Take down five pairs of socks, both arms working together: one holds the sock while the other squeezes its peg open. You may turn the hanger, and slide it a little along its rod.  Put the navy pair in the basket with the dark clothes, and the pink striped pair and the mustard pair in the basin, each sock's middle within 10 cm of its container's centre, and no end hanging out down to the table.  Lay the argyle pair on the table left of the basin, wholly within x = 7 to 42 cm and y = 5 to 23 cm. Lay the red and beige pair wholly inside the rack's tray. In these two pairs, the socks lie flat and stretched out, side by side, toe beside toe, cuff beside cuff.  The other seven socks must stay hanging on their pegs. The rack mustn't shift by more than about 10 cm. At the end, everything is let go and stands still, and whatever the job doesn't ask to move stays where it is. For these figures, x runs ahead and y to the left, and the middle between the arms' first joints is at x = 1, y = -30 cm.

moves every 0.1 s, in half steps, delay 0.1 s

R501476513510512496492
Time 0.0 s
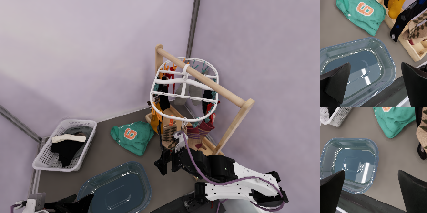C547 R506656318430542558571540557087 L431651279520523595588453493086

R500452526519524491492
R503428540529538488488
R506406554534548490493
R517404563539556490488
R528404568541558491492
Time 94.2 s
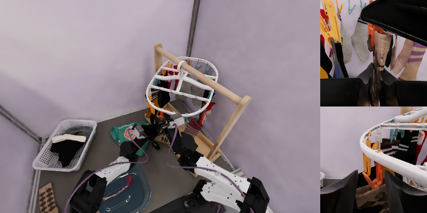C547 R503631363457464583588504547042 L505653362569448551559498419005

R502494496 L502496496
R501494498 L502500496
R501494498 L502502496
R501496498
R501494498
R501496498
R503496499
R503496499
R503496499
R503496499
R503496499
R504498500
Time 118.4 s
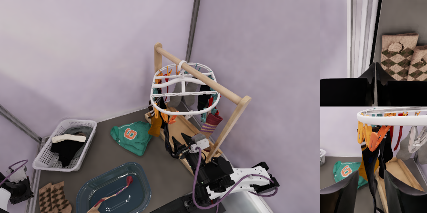C547 R523630332458481589590500543039 L333717290474591532585507552000

hold
hold
hold
L492518508502500501490
L488538514
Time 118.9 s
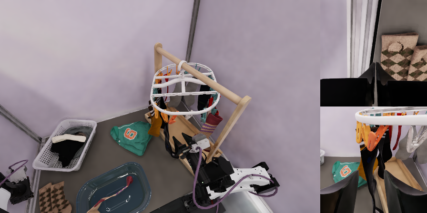C547 R523630332458481589591499542039 L333717290474591531585507552000

L483556519
L480574522
L489578517
L495570511
L501552507
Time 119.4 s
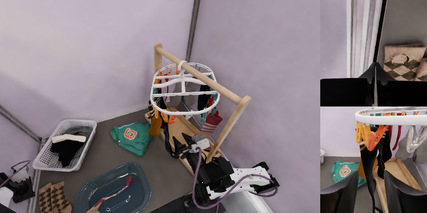C547 R523630332458481589591499542039 L330723292473591532585507552000

L504538506
L508532506
L517532507
L524532506
L526530506
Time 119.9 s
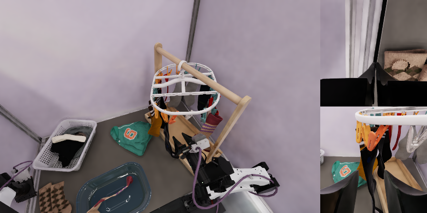C547 R523630332458481589591499542039 L330726294472590533585508551000

L520526504
L513522501
L508494497
L505468493
L503444493
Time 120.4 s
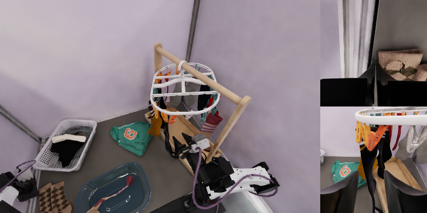C547 R523630332458481589591499542039 L333727294474591532586507551000

L500420494
L496430498
L502456496
L508488492
L508502492
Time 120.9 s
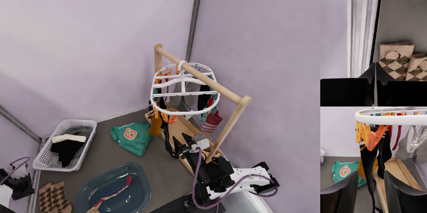C547 R523630332458481589591499542039 L332717294473591532586507551000

L502500494
hold
hold
hold
hold
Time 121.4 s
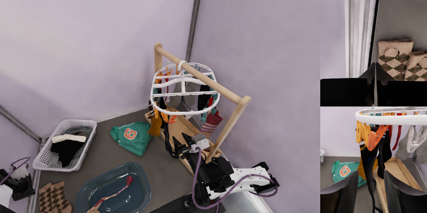C547 R523630332458482589591498542039 L333717294474591532586507551000

L493520501
L488540504
L487558505
L489570506
L497574503
L500570500
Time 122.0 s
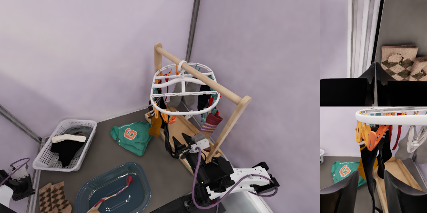C547 R523630332458482589591498542039 L331721294472590532585507552000

L502560501
L502554501
L504548500
L504542500
L511538500
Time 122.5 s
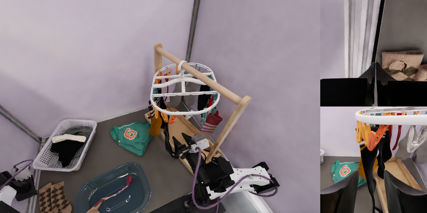C547 R523630332458482589591498542039 L330725295472590533585508552000

L517538501
L523538501496502494500
L526536504496502494500
L526532506
L527530507
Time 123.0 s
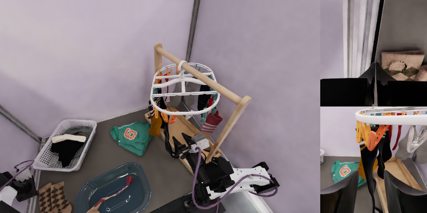C547 R523630332458482589591498542039 L331726294472590533585508552000

L525528508
L520524508
L515522506
L514522504
L514522504
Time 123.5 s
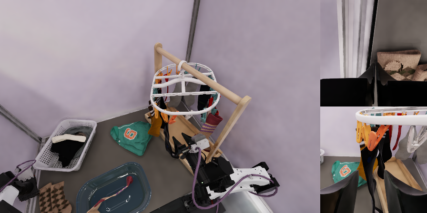C547 R523630332458482589591498542039 L332727295473591532585507552000

L512520503
L507514503
L506514500
L506514500
L507514499
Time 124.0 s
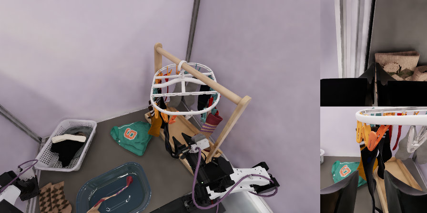C547 R523630332458482589591498542039 L333727295472591532585507552000

L507514499
L511514500
L514512502
L516512502
L520512504
L520512504
L520512504
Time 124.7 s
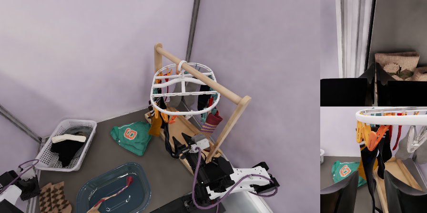C547 R523630332458482589591498542039 L333727296471590532585509552000

L520484500500502494500
L520458498500502494500
L519430497500502494500
L517404496500502494500
L541378500518504503500
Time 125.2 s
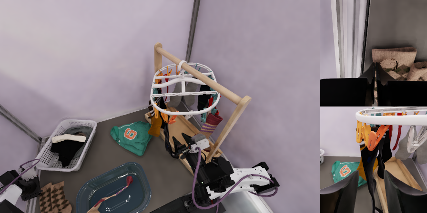C547 R523630332458482589591498542039 L336726295473592529585508552000

L574364500532508511500
L611366494544512514500
L623374497548514514500
L614382506552514515500
L611388509552514515500
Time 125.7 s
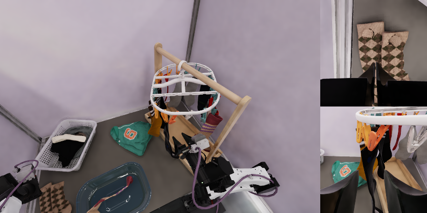C547 R523630332458482589591498542039 L354703292468581549587505549000

L611390509550514514500
L614388508550514514500
L612392507551514513500
L614398506550516510500
L603418513543518505500
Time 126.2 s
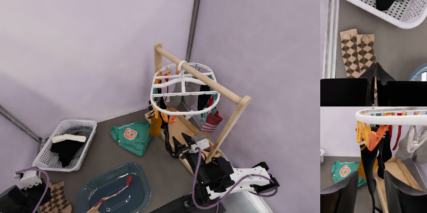C547 R523630332458482589591498542039 L376683292465557575591502541000

L591432521536520502500
L572450524529516499500
L567458532527518498500
L564454538530520500500
L554452537530518502500
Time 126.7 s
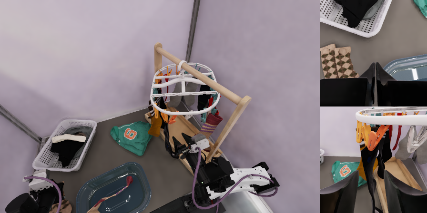C547 R523630332458482589591498542039 L395675296479542589597495525000

L555448540532518502500
L558442543534520501500
L554446542533518503500
L554440542536518502500
L556436543538518503500
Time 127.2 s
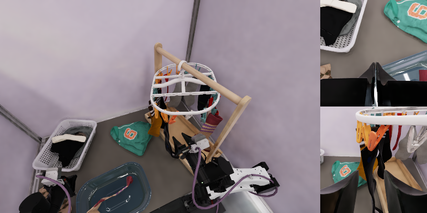C547 R523630332458482589591498542039 L408670303495528596599491508000

L552436541536518502500
L556434543538520503500
L557434545539520501500
L554438542537518500500
L558436543537520500500
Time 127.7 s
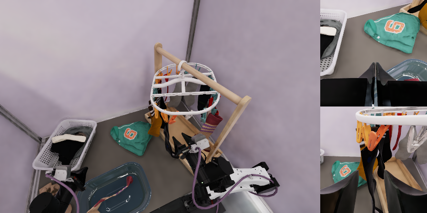C547 R523630332458482589591498542039 L422664310512512599599491489000

L560432544539520499500
L557432541537520500500
L561428541539522499500
L563426541542522498500
L561430536539522499500
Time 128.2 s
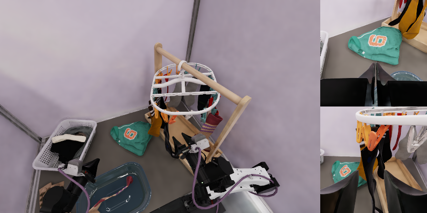C547 R523630332458482589591498542039 L433659319526498597596493474000

L565436542538526496514
L565438547539528495508
L562442548535528495507
L563444552534532492506
L563434557535534489509
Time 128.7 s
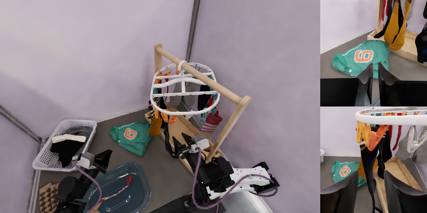C547 R523630332458482589591498542039 L445660328541488591591494459009

L562426560537534485507
L563422563537536483512
L563422561539536484511
L562424560537536483508
L562430560537538485512
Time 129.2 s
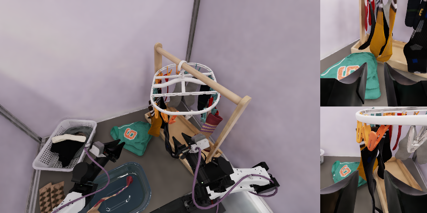C547 R523630332458482589591498542039 L456660341554478581582491443027

L562434558535538484511
L561438556532538485508
L561446556530538484512
L561450556530538486511
L557456552527536487508
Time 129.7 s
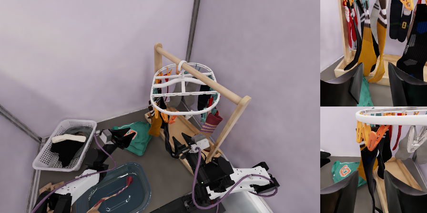C547 R523630332458482589591498542039 L468657357568462562565492424049

L543462533521526491500
L534464523518522492511
L529464519516520492511
L528466527516518492508
L523478527511516494500
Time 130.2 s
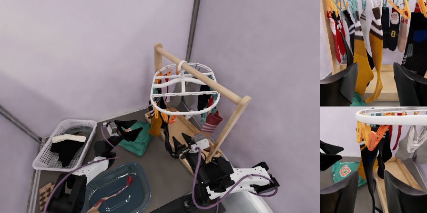C547 R523630332458482589591498542039 L476655364574454549553495415059

L519482521509512495500
L515478515510510498500
L514476514510510496500
L513478516510508498500
L512484518508508497500
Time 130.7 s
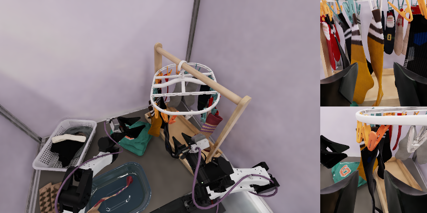C547 R523630332458482589591498542039 L479654368576451542547497412059

L513486516505506498500
L509484510505504498500
L506484507505504498500
L502484505
L500484506
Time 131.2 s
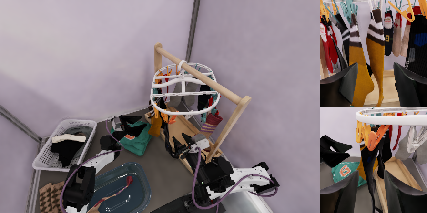C547 R523630332458482589591498542039 L480655369577450540544496410059

L500484506
L498484506
L498486506
L498494504
L498500504
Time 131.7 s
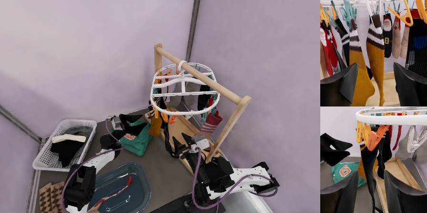C547 R523630332458482589591498542039 L481652369577448538543499410059

L498502504
L497502503
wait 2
L523512512
L548524524
L568524535
